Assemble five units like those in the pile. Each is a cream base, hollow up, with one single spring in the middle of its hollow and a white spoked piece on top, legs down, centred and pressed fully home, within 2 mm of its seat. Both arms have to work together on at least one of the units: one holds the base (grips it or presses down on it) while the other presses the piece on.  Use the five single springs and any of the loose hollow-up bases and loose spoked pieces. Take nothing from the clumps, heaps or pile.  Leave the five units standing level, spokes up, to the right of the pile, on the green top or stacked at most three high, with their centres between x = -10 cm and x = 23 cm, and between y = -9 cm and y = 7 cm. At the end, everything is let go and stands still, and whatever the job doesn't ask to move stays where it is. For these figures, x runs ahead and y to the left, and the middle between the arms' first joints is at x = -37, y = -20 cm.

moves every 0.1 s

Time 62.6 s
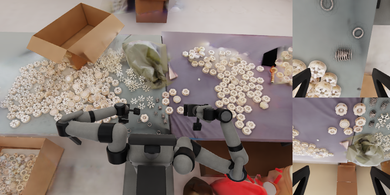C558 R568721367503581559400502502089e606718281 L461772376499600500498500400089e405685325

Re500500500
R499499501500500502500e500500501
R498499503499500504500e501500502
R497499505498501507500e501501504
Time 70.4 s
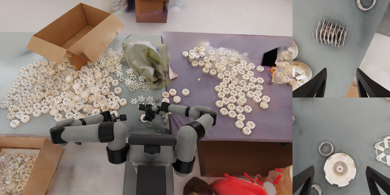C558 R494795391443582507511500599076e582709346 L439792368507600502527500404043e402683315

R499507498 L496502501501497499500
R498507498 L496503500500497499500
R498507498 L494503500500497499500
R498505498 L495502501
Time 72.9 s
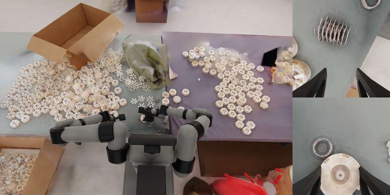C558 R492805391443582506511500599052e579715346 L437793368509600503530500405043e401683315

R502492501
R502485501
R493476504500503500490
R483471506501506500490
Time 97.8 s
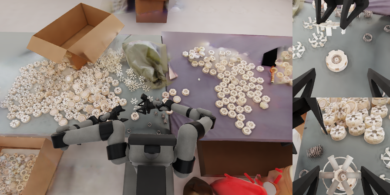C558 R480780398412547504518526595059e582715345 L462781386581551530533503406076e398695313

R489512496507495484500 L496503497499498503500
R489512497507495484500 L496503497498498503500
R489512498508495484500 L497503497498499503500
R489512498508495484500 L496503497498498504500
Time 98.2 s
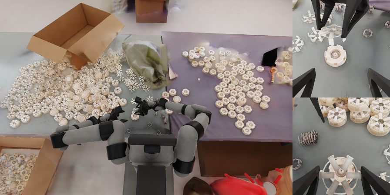C558 R477786397425566503517514598059e576712350 L460783384578555531536502407076e398693313

R490512497508495484500 L496503497497498505500
R490512498508494485500 L496503497497498505500
R493506500505496491500 L497501500499499503500
R495506501504498494500 L498501499499499502500
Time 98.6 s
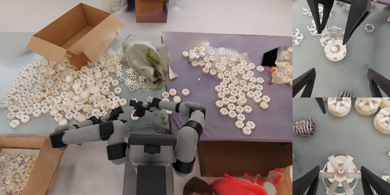C558 R474790396437577504512505599059e569710353 L459784383574560531538500407076e398691312

R497508501504498493500 L498502498498499503500
R498511500504498493500 L498501498498498503500
R495504499503498497500
R496503500
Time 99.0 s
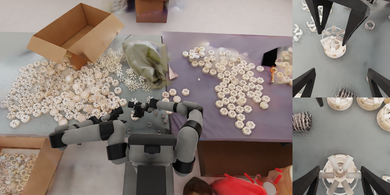C558 R474794395442581505511502599059e567710354 L458785383572562531539500408076e398691312

R499505501
R499506500
R497505499
R497506498
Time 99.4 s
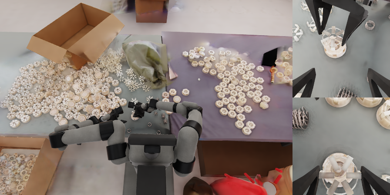C558 R474796396443582506511501599059e566711354 L458785383572563531539500408076e398690312

R498504499
R497502499
R496500499
R497500500
R497499500
R497499500
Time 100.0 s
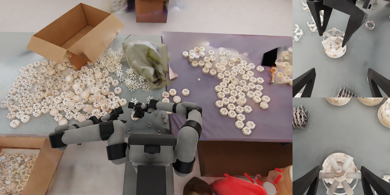C558 R474796396443582506511500599059e566712354 L458784383572563531540500408076e398690312

R498500499
hold
hold
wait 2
R499504499
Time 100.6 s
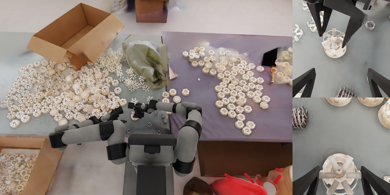C558 R474797396443582506510500599059e565712354 L458784383572563531540500408076e398690312

R499510498
R499512498
R501511498
R500506500
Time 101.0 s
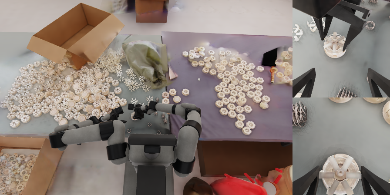C558 R473800395443582506510500599059e565714354 L458784383572563531540500408076e398690312

R500503500
R500501500500500499514
R500500500500500499511
R501500500500500499507
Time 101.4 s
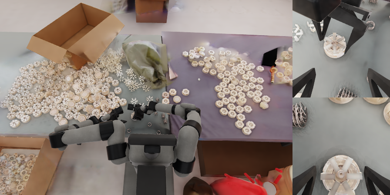C558 R473800395443582506510500599070e564714354 L458784383572563531540500408076e398690312

R502500501
R503498501
R503496502
R502494502
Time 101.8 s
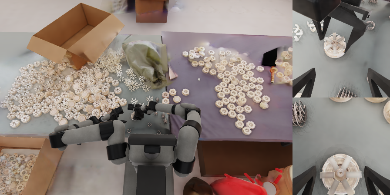C558 R473800395443582506510499599070e564714354 L458784383572563531540500408076e398690312

R501493501
R498492500499499501500
R497491500499498502500
R498492499498494508500
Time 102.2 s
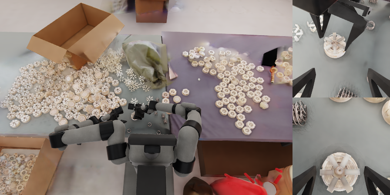C558 R473799395442581504508500600070e565713354 L458784383572563531540500408076e398690312

R499493499498490513500
R502495501497489514500
R505497502497489512500
R502496500497489513500 L503504504
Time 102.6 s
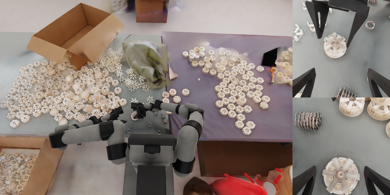C558 R473796395428569492491503600070e568715353 L458785383571563531540500408076e398691313

R499494500497489514500 L507507508
R499495500497489514500 L516512516
R499495499497488513500 L520515522
R499496499498489512475 L523518522
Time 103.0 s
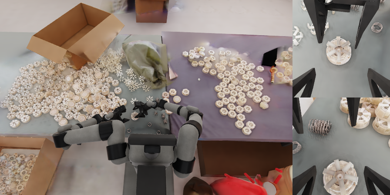C558 R474794395419554478476503597064e568720351 L464789388571563531540500408076e398699315

R498496500498491511475 L523518518
R499499500498493509486 L519516515
R500500500499495505500 L512509510
R499499499499495505476 L508508508
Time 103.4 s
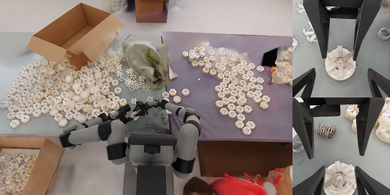C558 R474794395416545470467502594039e564725351 L470794393572563530540499408076e400709318

R499497500499495506475 L506509508
R500499501499496506485 L507510508
R500500499499496505500 L507508505
R499499500499496504500 L505506505
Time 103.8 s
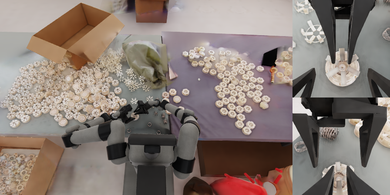C558 R474794395415540465462500593018e562728351 L472797394572563531540499408076e401712319

R498498500500497503500 L502504504
R498497500 L502504503
R499498500 L502505503
R500498501 L502506503
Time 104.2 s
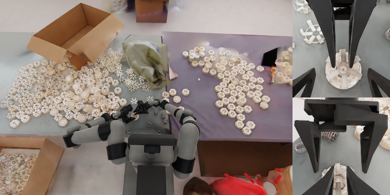C558 R474794395415538463460500592018e560729351 L473799395572563531540500408076e402714320

R500498501 L503506503
L502505502
L501503502
L500501502
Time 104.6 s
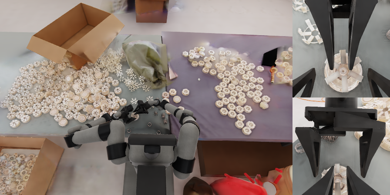C558 R474794395415538463460499592018e560729351 L474800395572563531540500408076e403716320

hold
hold
hold
hold
hold
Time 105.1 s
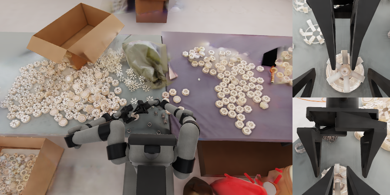C558 R474794395415538463460499592018e560729351 L474800396571563531540500408076e403716320

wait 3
L504505498
L507508497
L509509497
L506508499
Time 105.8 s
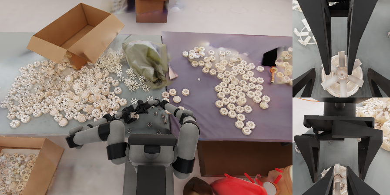C558 R474794395415538463460499592018e560729351 L476803396572563531539500408076e404719320

L504507500
L503507500
L503506500
L502506500
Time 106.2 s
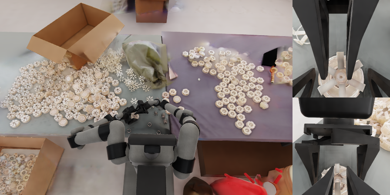C558 R474794395415538463460499592018e560729351 L477805396572563531540500408076e405721321

L501506499
L501505499
L501502499
hold
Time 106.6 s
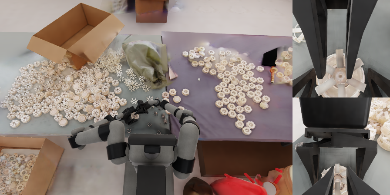C558 R474794395415538463460499592018e560729351 L477807395571563531540500408076e405722321

hold
hold
L501500500500500500481
L501500500500500500481
L501500499500501500489
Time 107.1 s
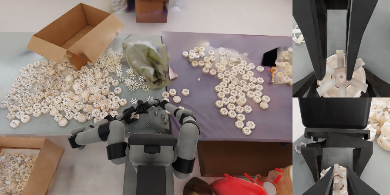C558 R474794395415538463460499592018e560729351 L477807396571563531540500408062e405722321

L500500500500501500495
L500501499500500500495
L499501500500500500495
L499500500500500500505
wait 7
R496501497 L500498499
R491502495 L500496499
R489505494 L500495500
R488507494 L500494500
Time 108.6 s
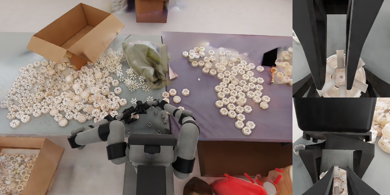C558 R471794394415537463459499591018e559730351 L477806395571563531540500408062e405722321

R496509495 L502495500
R503509497 L501497500
R506510497 L501497501
R507511497 L501497500
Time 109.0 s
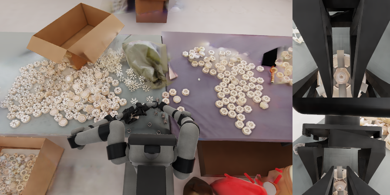C558 R471798392415537462459499591018e557731351 L477806395572563531540500408062e405721321

R507511498 L501498500
R507511498 L501497501
R509514498 L502496502
R511516496 L502497502
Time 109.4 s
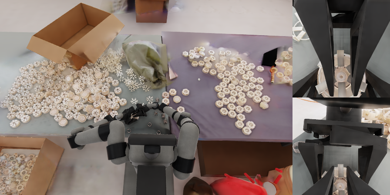C558 R471799392414535463459496591018e557733350 L477807394571563530540499408062e405721321

R511515497498502497500 L502496502
R510514498498502496500 L501496503
R509511500499501496500 L500498502
R510510500499501496500 L500497502
R508504502499501496500 L501501502
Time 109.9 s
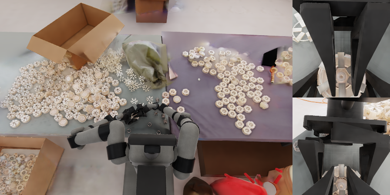C558 R472799391414535463459497591018e557733350 L477806395571563530540499408062e405721321

R506499504498501497500 L501505502
R507496504499501497500 L500506501
R506493505 L499506500
R505493503 L498506499
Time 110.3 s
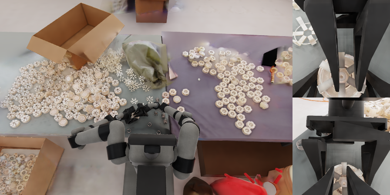C558 R474799392415537462459499591018e559732350 L478806396572562531540500408062e405722321

R501493504 L498506498
R499493502 L498507497
R500494501 L498507497
R500493502 L499505497
